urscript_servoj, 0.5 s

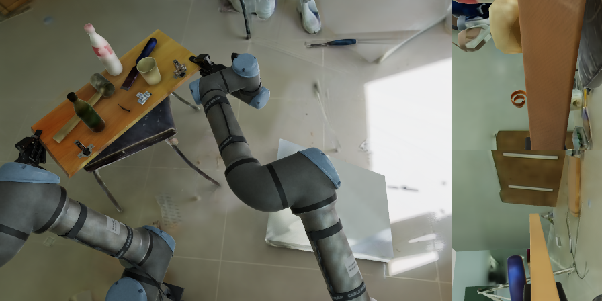R joints -56 -151 -35 -175 239 -88, 817 309 499, 42 91 -1, -4 1 -100, 18. L joints -3 -113 -101 -145 -8 -89, 423 761 505, 100 9 0, 0 4 -100, 18. Camera 36 -195 1439, 41 27 -87, 26 -95 -17
servoj([-0.9769, -2.6278, -0.6111, -3.0520, 4.1692, -1.5376]) # right
rq_move(204) # right
servoj([-0.0476, -1.9737, -1.7580, -2.5386, -0.1410, -1.5521]) # left
rq_move(204) # left

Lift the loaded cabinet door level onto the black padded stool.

servoj([-0.9681, -2.6639, -0.6740, -2.9491, 4.1788, -1.5372]) # right
rq_move(255) # right
servoj([-0.0388, -2.0573, -1.7954, -2.4187, -0.1396, -1.5521]) # left
rq_move(255) # left
